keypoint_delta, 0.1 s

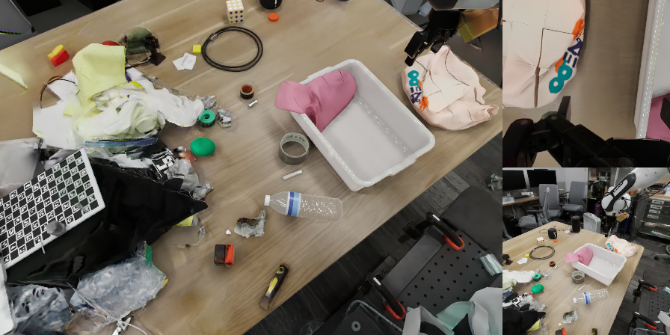R 449 636 642, -2 100 -2, -86 -3 -51, 84. Camera 826, 0 89 45, 100 0 0

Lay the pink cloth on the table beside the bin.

R464503499506497505505503506
